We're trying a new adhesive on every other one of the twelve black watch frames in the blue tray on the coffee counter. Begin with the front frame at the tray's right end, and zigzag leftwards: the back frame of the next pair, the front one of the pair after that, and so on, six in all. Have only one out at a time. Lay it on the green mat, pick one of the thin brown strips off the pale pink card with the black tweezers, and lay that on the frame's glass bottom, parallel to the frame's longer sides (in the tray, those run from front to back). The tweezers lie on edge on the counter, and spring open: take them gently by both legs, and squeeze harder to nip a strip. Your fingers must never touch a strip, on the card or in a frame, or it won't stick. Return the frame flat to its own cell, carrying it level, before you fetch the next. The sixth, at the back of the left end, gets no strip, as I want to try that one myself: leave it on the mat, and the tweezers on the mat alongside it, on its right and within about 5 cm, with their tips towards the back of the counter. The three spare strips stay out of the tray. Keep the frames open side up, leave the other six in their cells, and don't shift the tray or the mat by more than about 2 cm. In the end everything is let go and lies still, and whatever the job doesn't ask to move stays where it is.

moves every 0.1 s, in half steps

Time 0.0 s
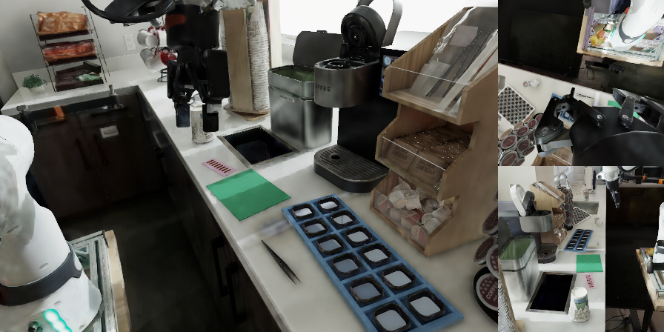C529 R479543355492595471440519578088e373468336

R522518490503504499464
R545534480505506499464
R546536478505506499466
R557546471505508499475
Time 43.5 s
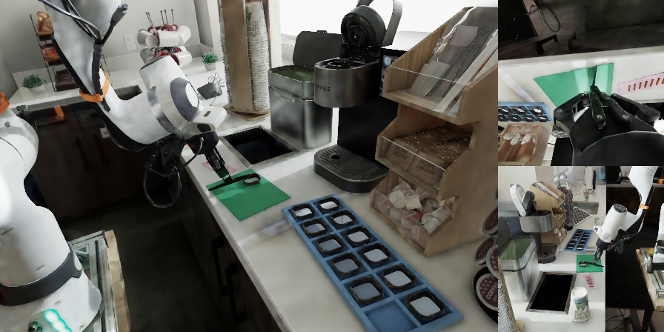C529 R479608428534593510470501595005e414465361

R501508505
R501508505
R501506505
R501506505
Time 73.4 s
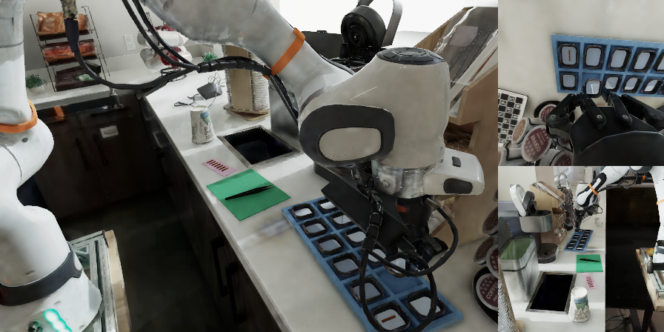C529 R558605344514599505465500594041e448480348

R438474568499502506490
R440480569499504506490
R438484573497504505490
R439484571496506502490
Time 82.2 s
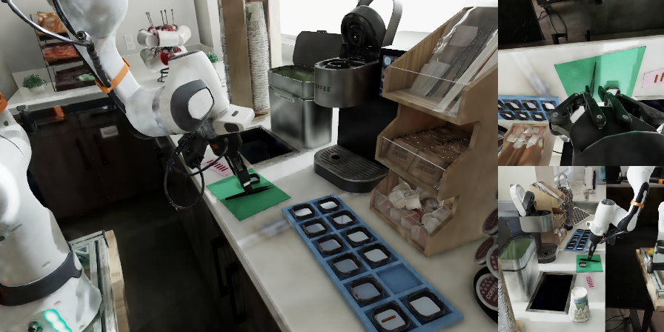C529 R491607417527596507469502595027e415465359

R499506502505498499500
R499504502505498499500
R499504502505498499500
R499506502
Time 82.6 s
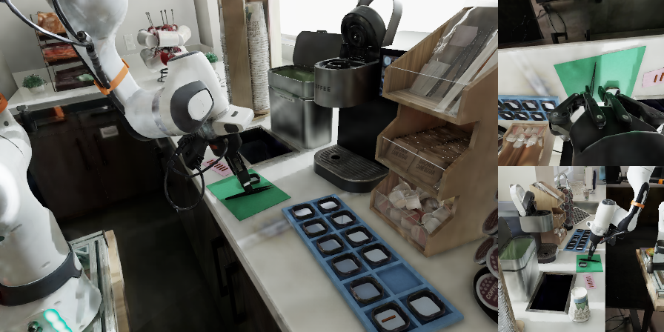C529 R491607417528596508469501595027e416465359

R499506502
R499504502
hold
hold
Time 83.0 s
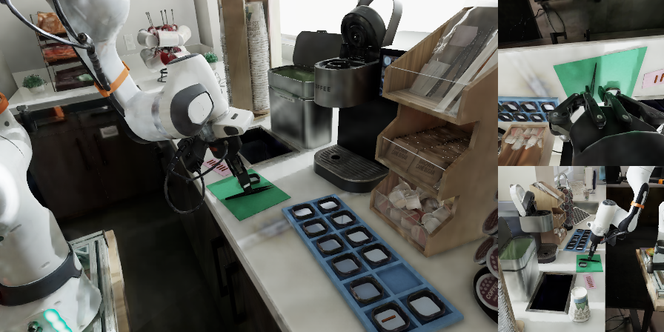C529 R491608417528596509468500595027e416465360

hold
hold
hold
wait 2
R502504501
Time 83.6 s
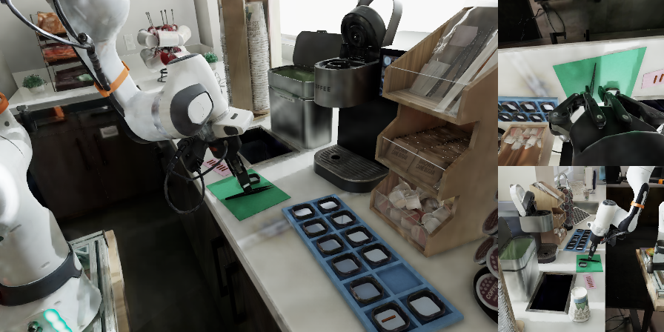C529 R491608418528596509468500595027e416465360

R503508502
R502514504
R502518504
R504518505
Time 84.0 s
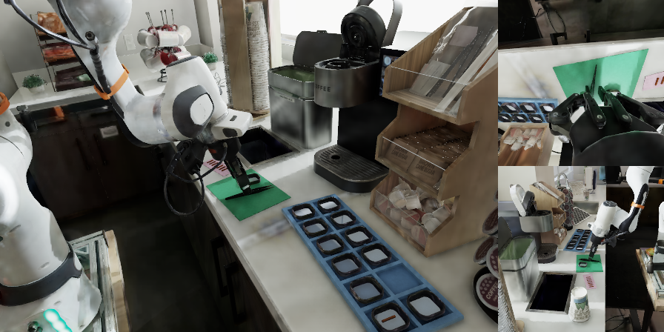C529 R491610417528596509468501595027e417466360

R506516506
R507510504
R507506504
R507502504
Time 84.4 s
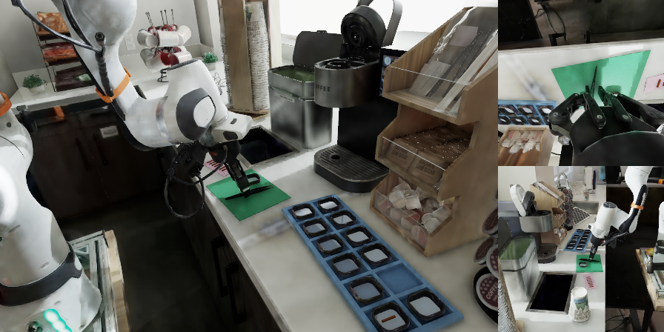C529 R491611417528596509468500595027e419466360

R507502504
R507502504
R506502501
R504502500
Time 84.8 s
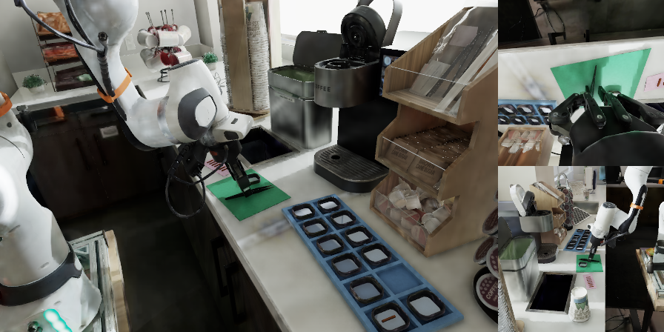C529 R491611418528596509468500595027e420466361

hold
hold
hold
hold
hold
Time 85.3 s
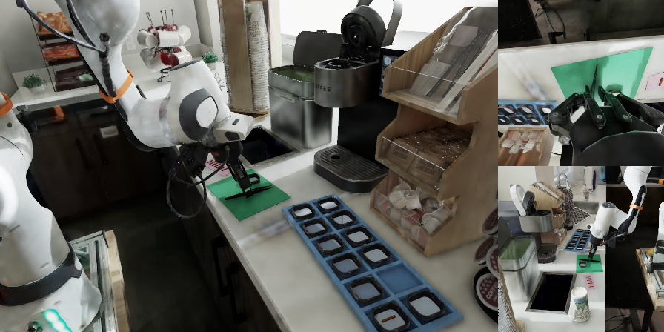C529 R492611418528596509469500595027e420467361

R499498502500500500481
R499498502500500500481
R499498502500500500483
R499498502500500500492
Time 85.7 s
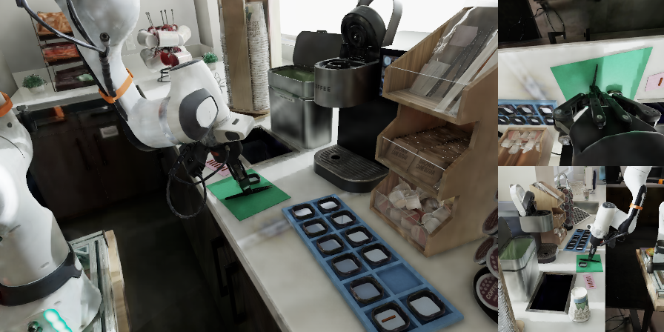C529 R492611418528596509468500595008e420467361

hold
hold
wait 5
R498474499
R498450499
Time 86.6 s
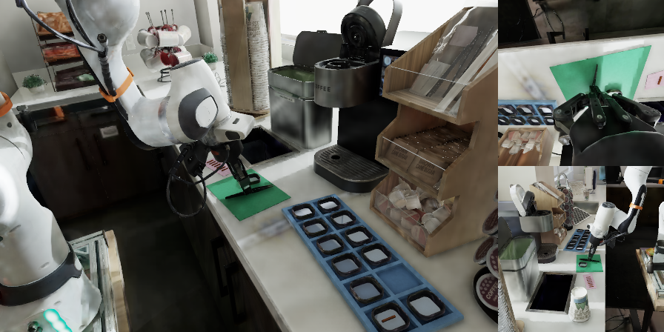C529 R492610419527596510469499595008e419466361

R496434500
R487428495
R468440502494490506500
R454454510491484511500
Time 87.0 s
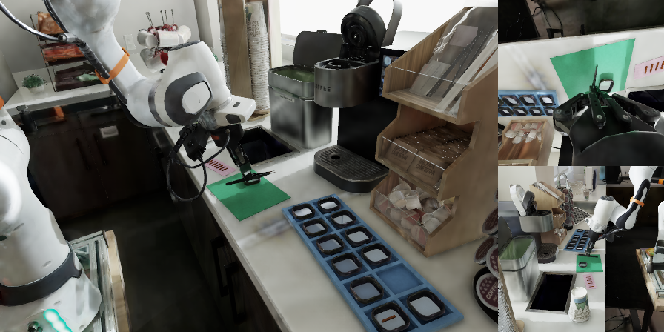C529 R492601421527596511468498595008e412464358

R435472527489478519500
R427486540487472522500
R441492537488476521500
R442496542487474522500
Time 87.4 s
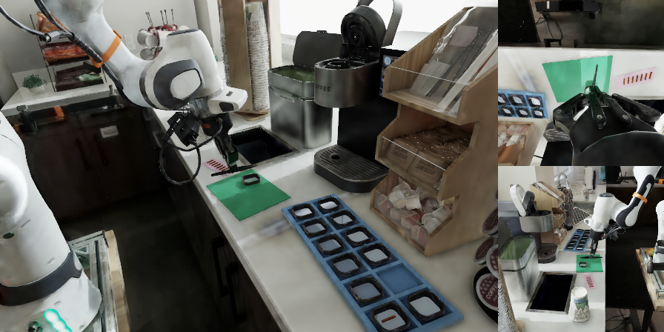C529 R482599428517598509458499591008e407464357

R442498547484472523500
R444500548486472524500
R440504557486472524500
R443508557484472523500
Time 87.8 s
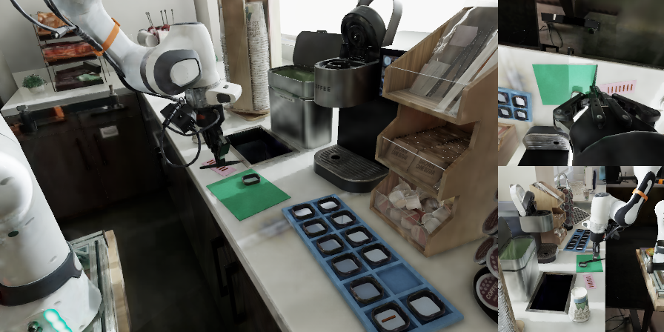C529 R473598435506600504447500585008e408464359

R450510549485476521500
R458514543486480520500
R465516535487482518500
R472516528489484514500
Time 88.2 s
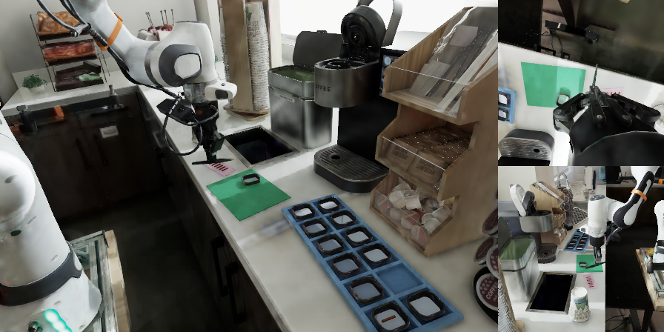C529 R467599441499600499439500579008e411465364

R479514520493488512500
R484516516494492510500
R485516510494492510500
R485516510494492510500
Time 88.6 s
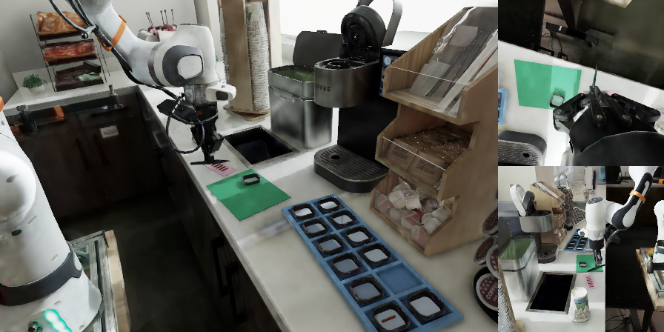C529 R465601444497600497436500577008e413466366

R489512507495494509500
R490514506496496507500
R492518502496496507500
R493514500497496505500
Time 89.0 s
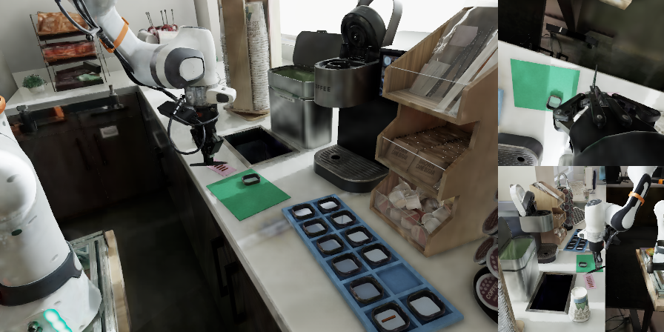C529 R464602444495600496436500577008e414467368

R496514500497498505500
R497512501
R499510502
R499508502
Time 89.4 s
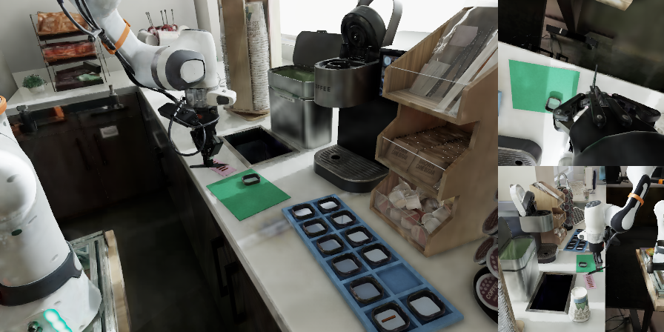C529 R464603444494600495436500576008e415467368

R499506502
R499504502
R499504502
R499504502
hold
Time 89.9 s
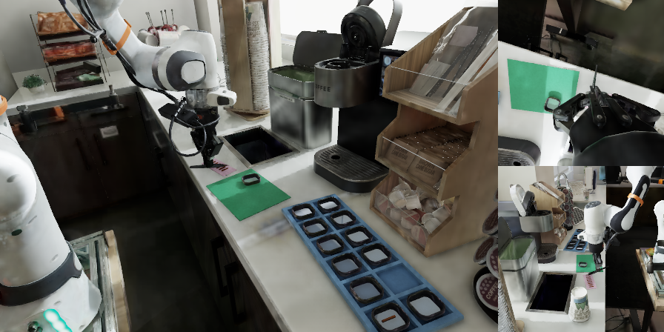C529 R464604445494600495435500576008e416467369

hold
hold
R500498496
R499498497
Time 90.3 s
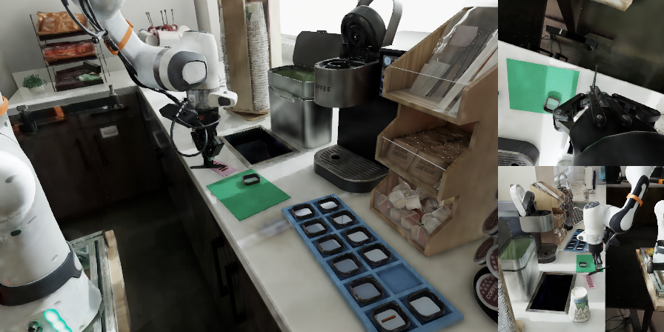C529 R464604445493600495435500576008e416467369

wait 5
R498502499
R498506499
R498508499
R498510499
R498510499
R500512500
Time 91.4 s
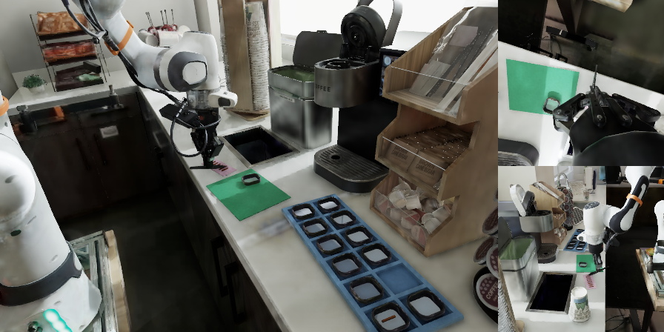C529 R463605445493600494435500576008e417468370

R500510500
R502508501
R502506501
R502506501
R502506501
R502506501
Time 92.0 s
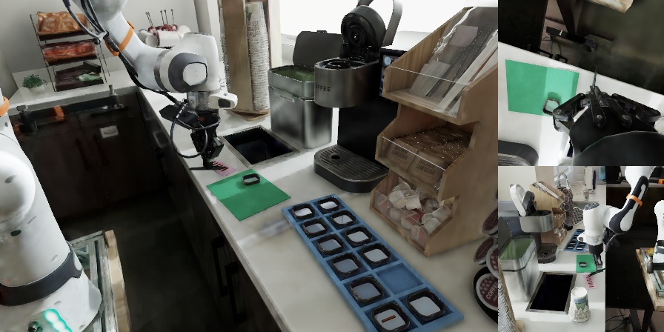C529 R463606444492600494435500576008e417468370

R503504502
R503502502
hold
hold
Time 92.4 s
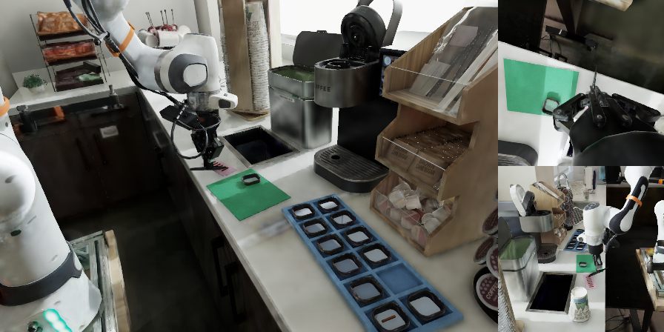C529 R464606445493600495435499576008e417468370

R501502498
R500504496
R500506496
R499506497
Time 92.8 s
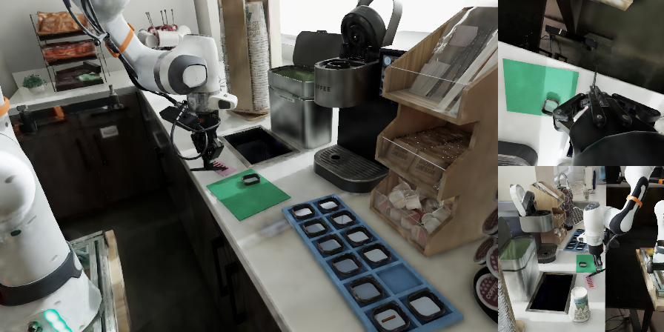C529 R463606445493600495435499576008e417468370

R501504498
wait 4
R503500499
R504500500
R504500500
R504500500
R504500500
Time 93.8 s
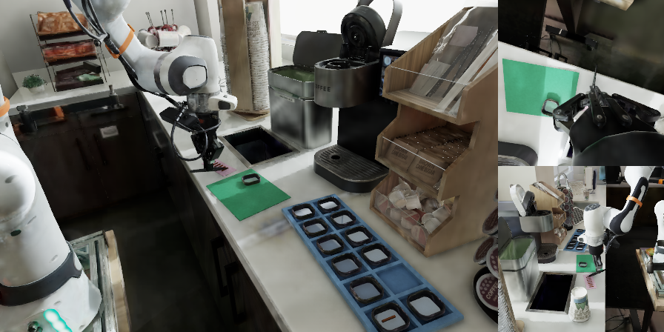C529 R463607444493600495435499576008e417468370

hold
hold
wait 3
R501500503500498500491
R501500503500498500491
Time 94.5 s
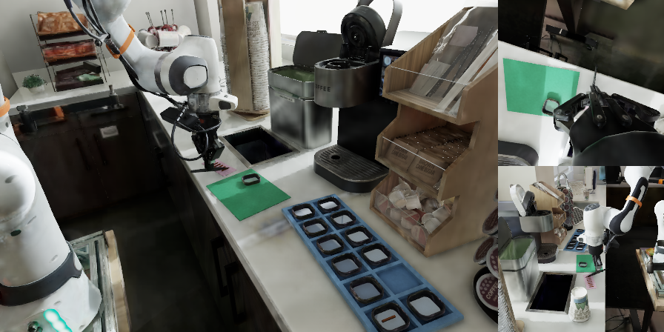C529 R464607445493600495435500576007e417468370

R500500500500500500493
R500500500500500500495
R498500499500500500495
R498500499500500500495
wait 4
R498484499
R498470499
R498460499
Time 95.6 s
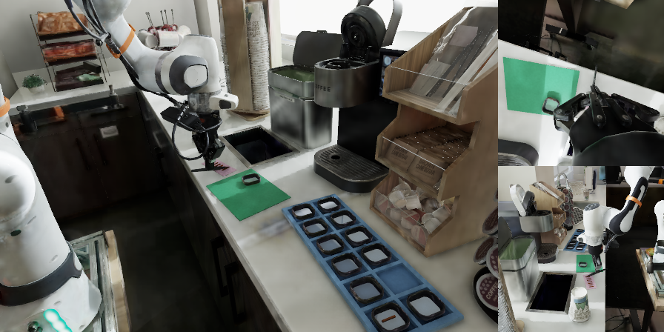C529 R464606445494600495435500576006e417468370

R498452496
R499454486502504497495
R503460479506510494495
R510470464509518489495
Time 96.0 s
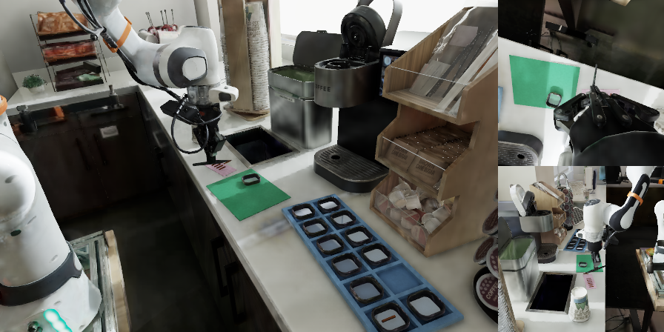C529 R466602446496600497436500577006e415467368

R518480455513524482495
R525486447517528475495
R529490440520530470495
R529490436519532467495
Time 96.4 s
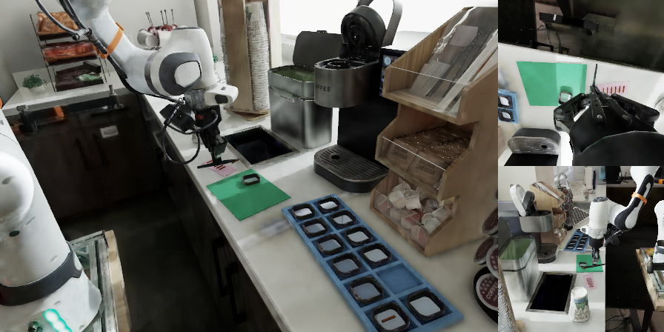C529 R472601441508600505448500585006e411465363

R530488434518534466495
R527490439517532468495
R524490444514530469495
R516502454511524474495
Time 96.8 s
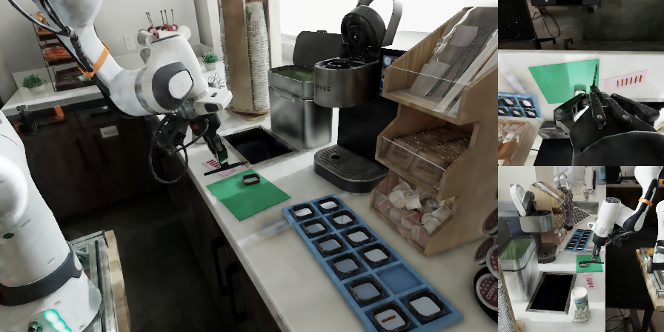C529 R478601434526596510462500592006e408464359

R511510462510520480495
R506510471507514488495
R504512481505510491495
R503514488503506495495
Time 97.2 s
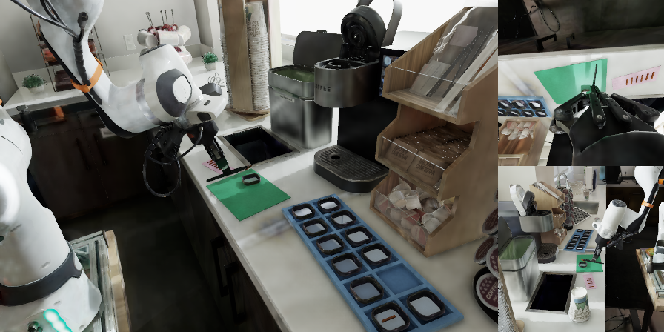C529 R479603430533594511468500595006e408464359

R501518494502504497495
R500520496502504497495
R501514498
R503514502
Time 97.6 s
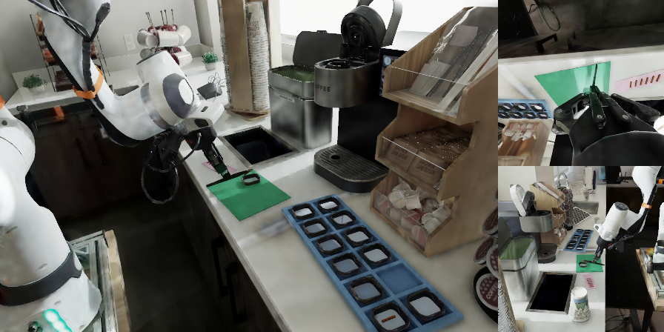C529 R479605428535593511469501595006e410464360

R504514505
R506510506
R506506506
R506502506
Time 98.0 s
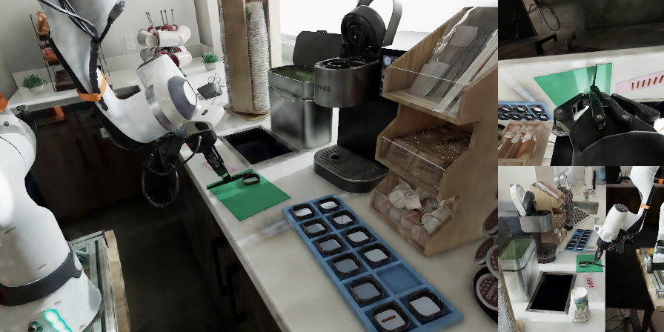C529 R479607428535593511470500595006e412465361

R504500505
R504498505
R502498504
R502498504
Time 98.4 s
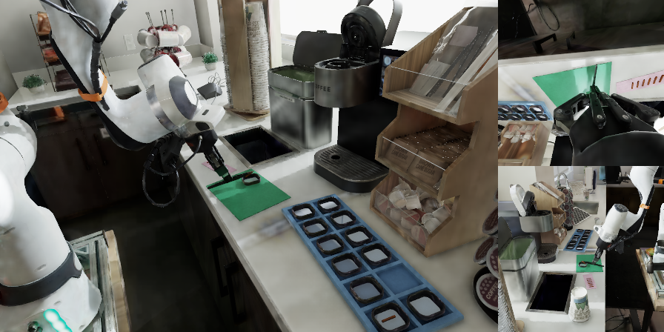C529 R479607429535593511470500595006e413465361

hold
hold
hold
hold
R500504500
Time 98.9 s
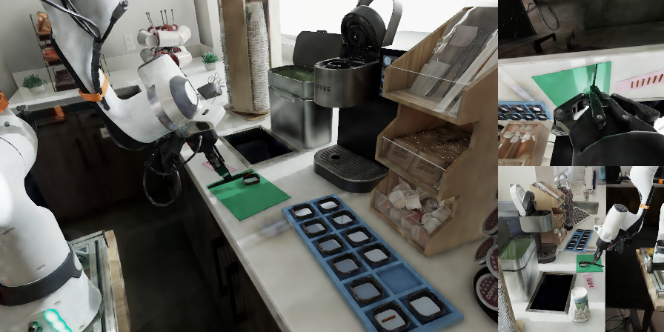C529 R479607429535593511470500595006e413465361

R500506500
R500510500
R500510500
R502510501
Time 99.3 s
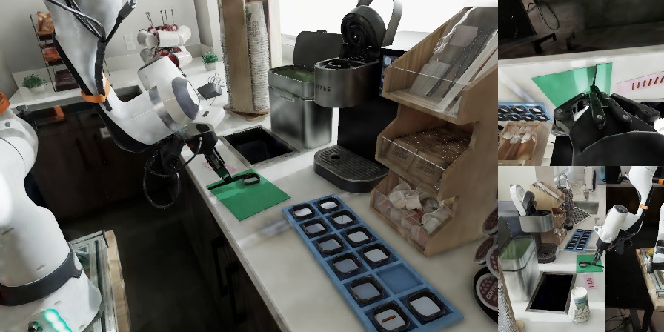C529 R479608429536593511470500595006e414465361

R502508501
R501506503
hold
hold
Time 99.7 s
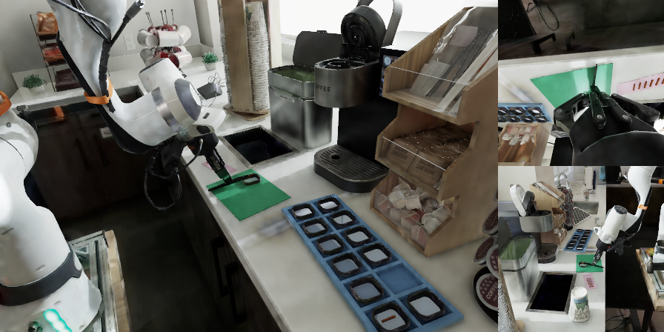C529 R479609429535593511470500595006e416466362

hold
hold
R500500500500500500514
hold
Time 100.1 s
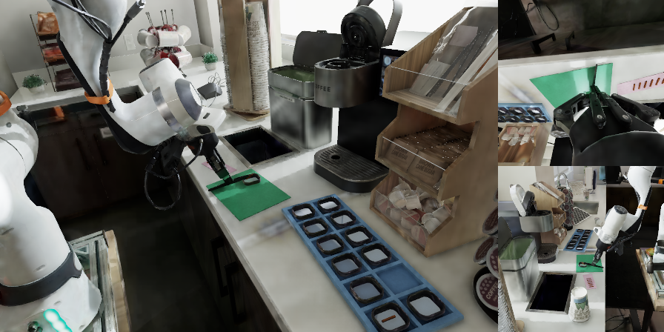C529 R479609429535593511470500595010e416466362

hold
R500500500500500500494
R500500500500500500488
R500500500500500500490
